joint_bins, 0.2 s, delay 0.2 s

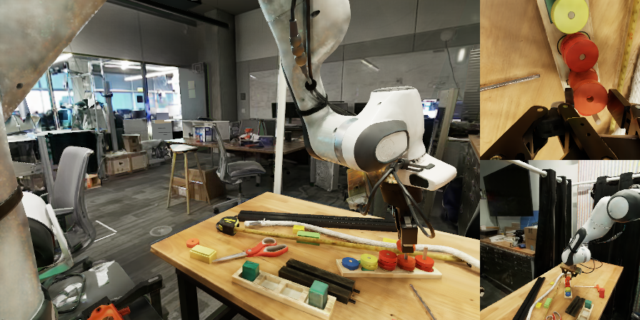R joints -2 39 -8 -109 13 164 42, 681 -130 81, 26 -5 -96, 85 48 20, 35. Camera 58 -301 387, 64 74 -20, 76 -65 -2

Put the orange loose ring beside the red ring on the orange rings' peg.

128 130 128 130 128 128 128 1
